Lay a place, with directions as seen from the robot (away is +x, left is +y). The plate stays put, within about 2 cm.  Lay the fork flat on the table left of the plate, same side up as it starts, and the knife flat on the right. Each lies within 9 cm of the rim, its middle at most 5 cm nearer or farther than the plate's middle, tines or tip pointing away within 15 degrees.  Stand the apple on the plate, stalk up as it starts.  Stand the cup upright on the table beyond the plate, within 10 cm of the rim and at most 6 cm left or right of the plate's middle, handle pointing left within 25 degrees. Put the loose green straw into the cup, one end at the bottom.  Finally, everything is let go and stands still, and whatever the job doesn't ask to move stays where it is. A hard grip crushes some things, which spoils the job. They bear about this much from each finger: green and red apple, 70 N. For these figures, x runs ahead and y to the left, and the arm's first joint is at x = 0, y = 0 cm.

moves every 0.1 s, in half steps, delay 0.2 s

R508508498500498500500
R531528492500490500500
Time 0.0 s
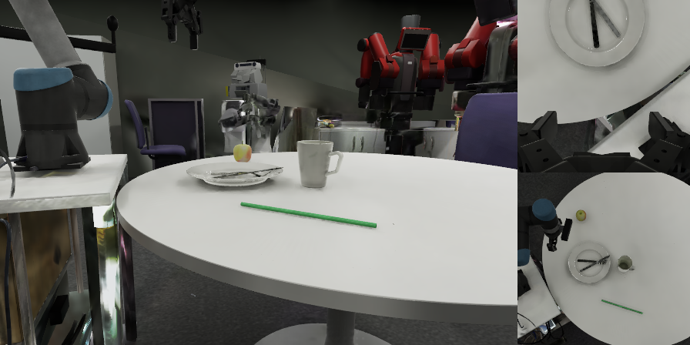C511 R448457466499600498462498408085

R560560484500480500500
R587594475502468502500
R600626470502460502500
R601648464502454502500
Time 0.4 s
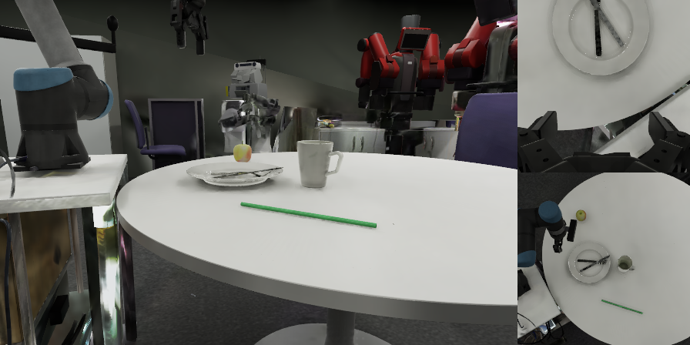C511 R456463464500600498469498405085

R592664461500452502500
R575670459502450502500
R560668462502452502500
R540656466502456502500
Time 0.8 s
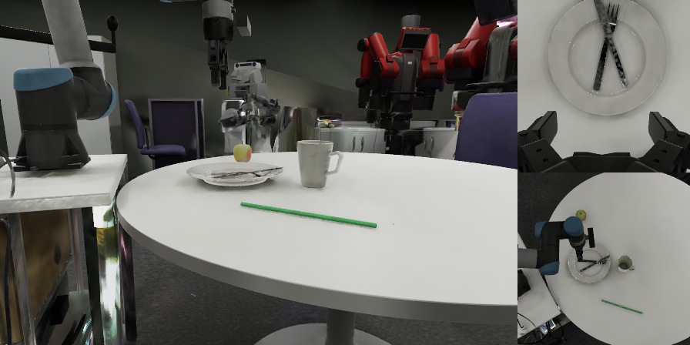C511 R474488458500600499497499400085

R523636473500462502500
R508606480500470502500
R500568488500480502500
R497532494500492502500
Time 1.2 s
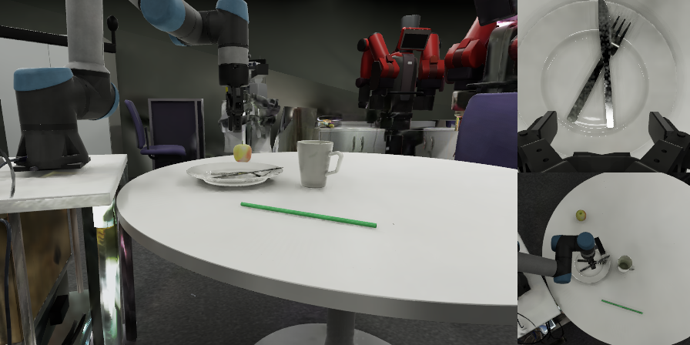C511 R482514452500600500523500403085

R494512499
R494506499
R494506499
R494506499
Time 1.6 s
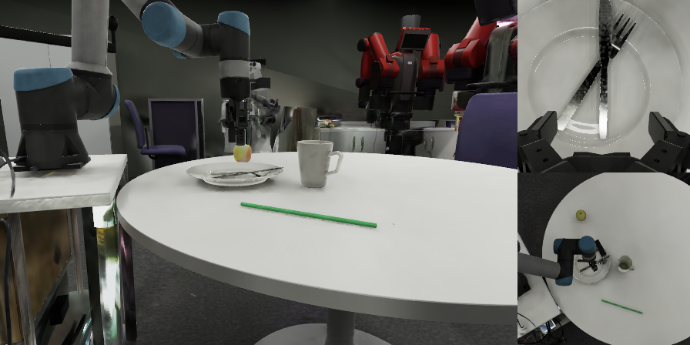C511 R483520451500600500529500404085

R494506501
R496504501
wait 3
R500510500500500500460
R500518500500500500460
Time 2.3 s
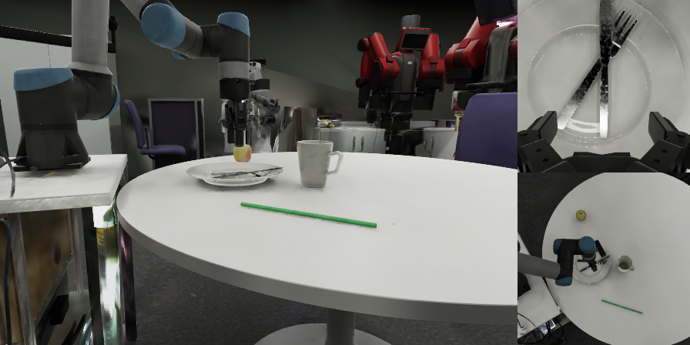C511 R482520451500600500529500404085

R502524500500500500460
R502524500500500500460
R504524501500500500460
R502526502500500500473
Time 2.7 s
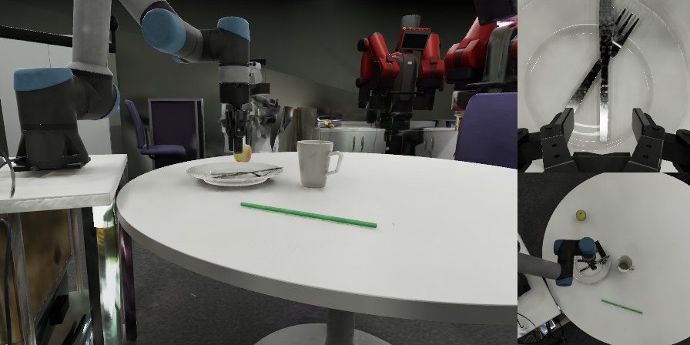C511 R482523451500600500529500404049

R504524501500500500487
R502524500
R504524501
R502526502
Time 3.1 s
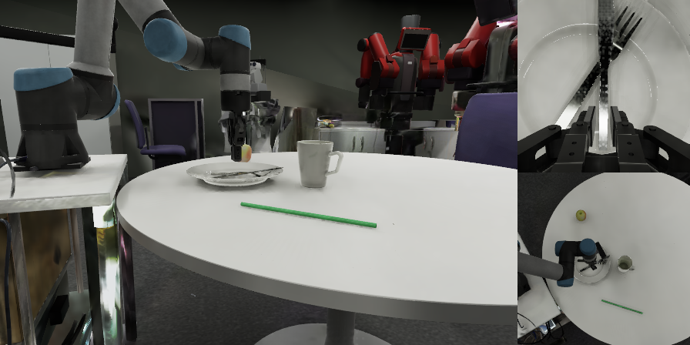C511 R483528451500600500529500404015

R502528502
R500530500
R500530500
R500526500
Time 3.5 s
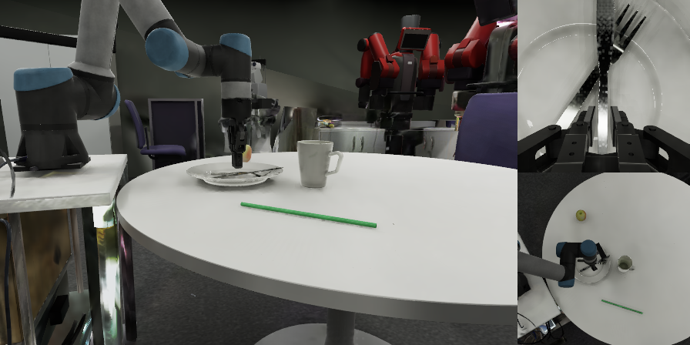C511 R483532451500600500529500404015

R500520502
R500518502
R500512500
R500508500
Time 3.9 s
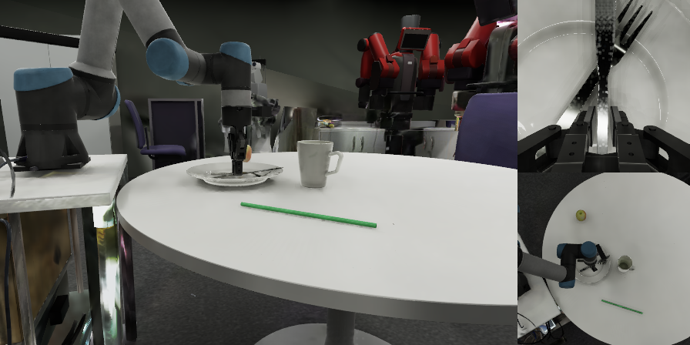C511 R483537451500600500529500404015

R500500500500500500484
R500498502500500500484
R500498502500500500485
R500498502500500500489
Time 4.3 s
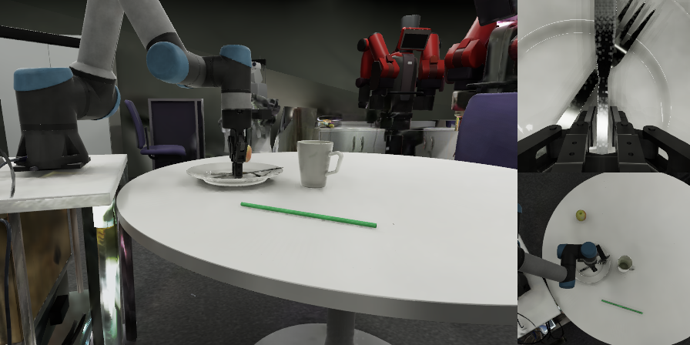C511 R483538451500600500529500404013

R502492500500500500489
R502486500500500500489
R502476500
R502468502
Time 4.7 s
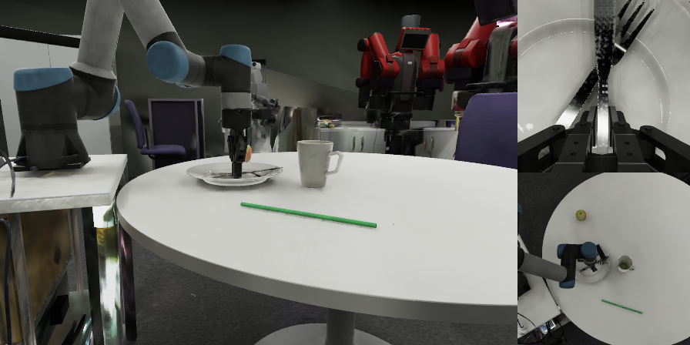C511 R483538451499600500529500404011

R504462501
R506460499
R506462499
R506474499
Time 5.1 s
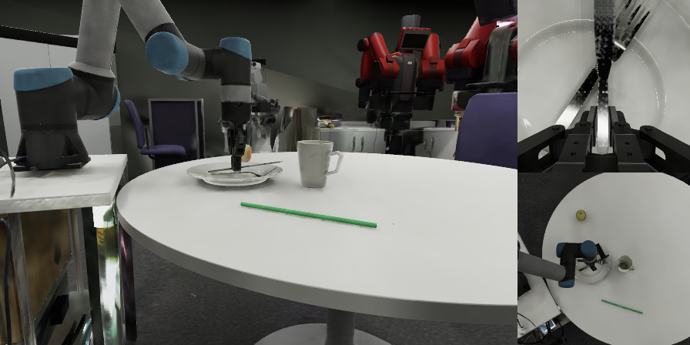C511 R483533451499600500529500404011

R504486499
R504494499
R504496499
R504496499
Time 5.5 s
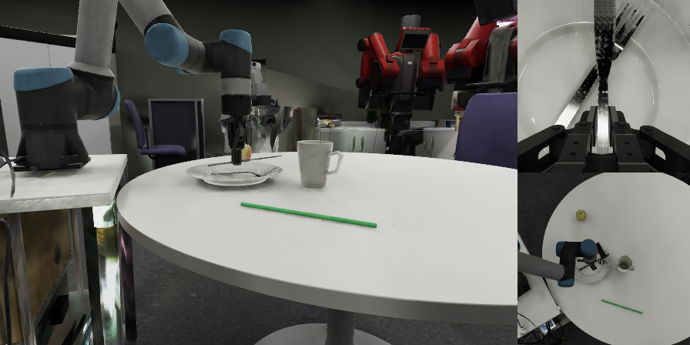C511 R483529451499600500529500404011

R504496499
R504496499
R502498500
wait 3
R506500478
R516502424499498504490
R524506353496496509490
R519508307494496513490
R505510307496496513490
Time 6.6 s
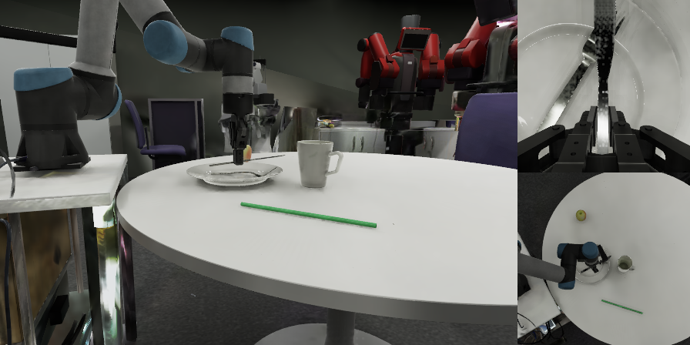C511 R485529443498600499530500405011

R495508360500498510490
R494506430
R498504482
hold
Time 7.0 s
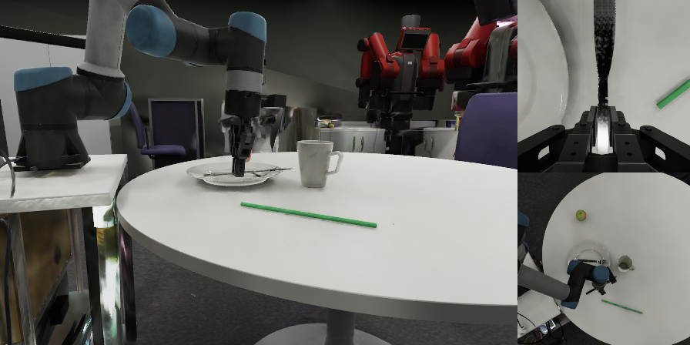C511 R486530414492600497532500405011

hold
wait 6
R500512500
R500524500
R500534500
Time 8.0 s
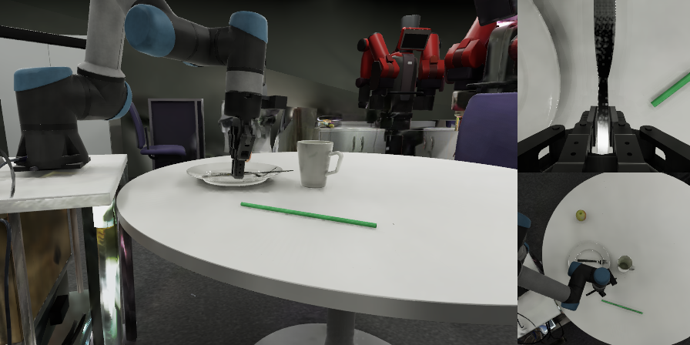C511 R486530412491600498532500405011

R498534500
R496534501
R496532501
R496522501
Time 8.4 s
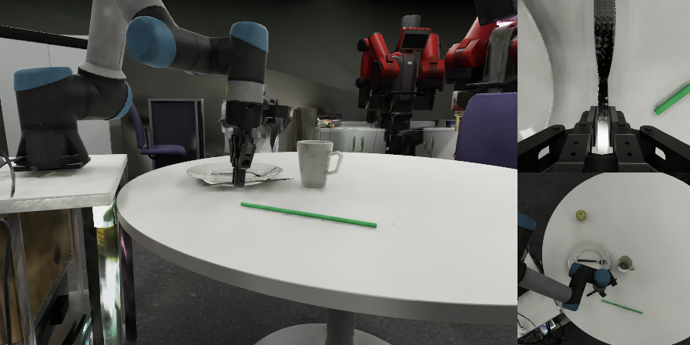C511 R486536412491600497532500405011

R496518501
R496516501
R496514501
R496508501
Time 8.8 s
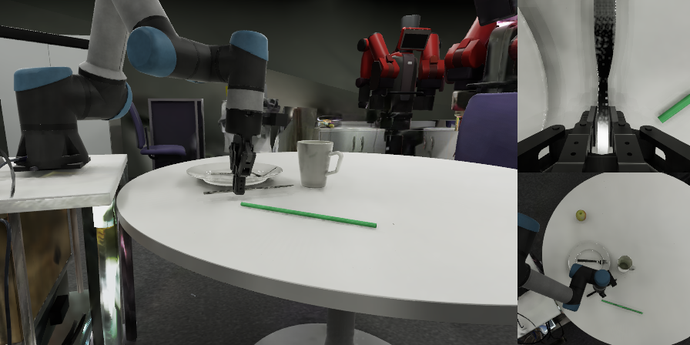C511 R486539412491600497532500405011

R496504503500500500514
R496504501500500500512
R496502501500500500512
R496502501
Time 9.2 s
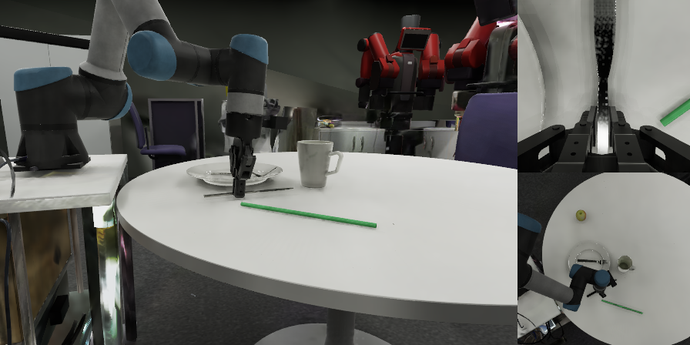C511 R486540412491600497532500405015

R498490502
R498476500
R500466500
R502464500
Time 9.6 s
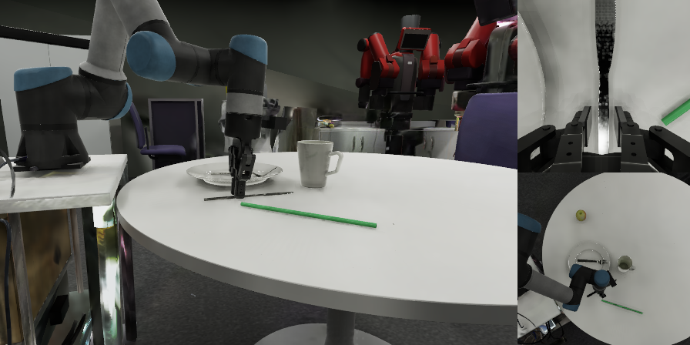C511 R486540412491600498532500405023

R504462499
R504462499
R504474499
R504486499
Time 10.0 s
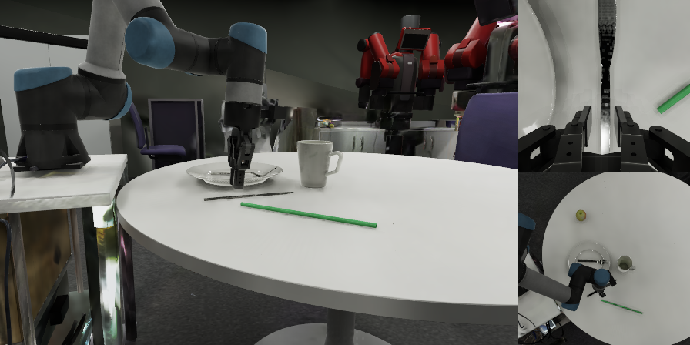C511 R485534413491600498532501405023

R504494499
R504494499
R504496499
R502496500
hold
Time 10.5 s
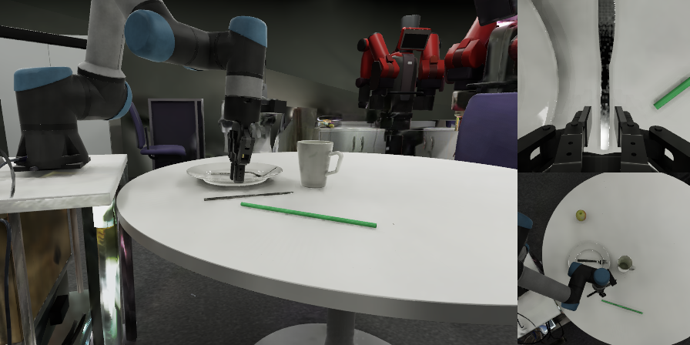C511 R486532413491600498532501405023

hold
R501500504
R503498518500506498500
R507494535500514498500
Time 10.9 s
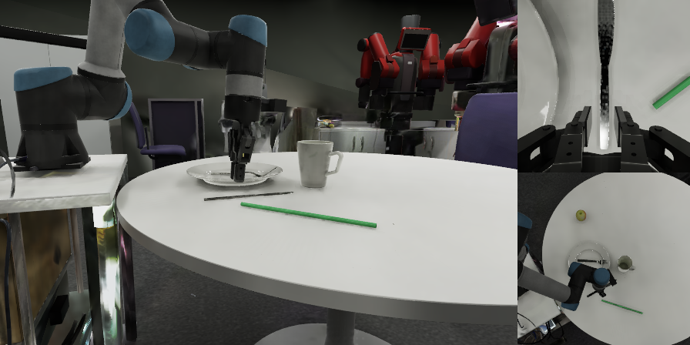C511 R486532413491600497532500405023

R509492555497522496500
R508490572499526496500
R509490586499530494500
R506488595501534494500
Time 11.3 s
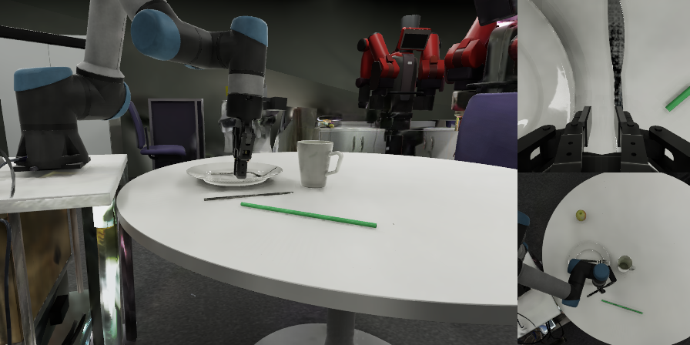C511 R487531419492600497523499403023

R501488600499536494500
R497486600501538494500
R493488599501536494500
R490490594503534493500
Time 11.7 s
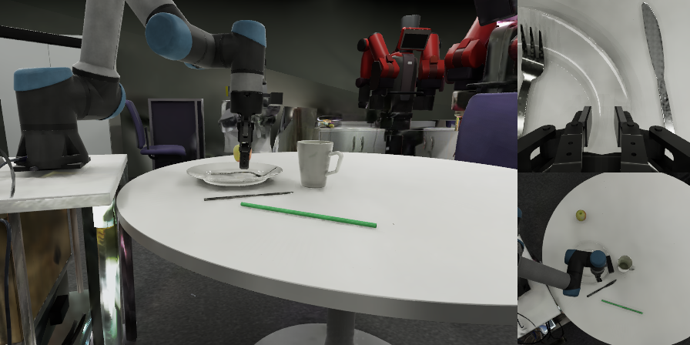C511 R489528436496600498502498400023

R488492584501530496500
R487492570504526497500
R490494553502520498500
R490496533502512498500
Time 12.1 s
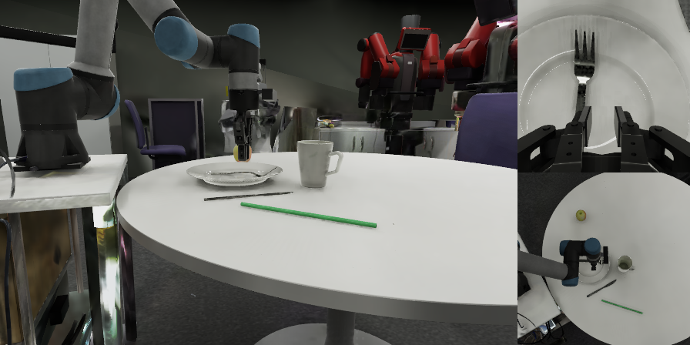C511 R487526451499600499481499402023

R495500515
R495502505
R496502503
R496502503
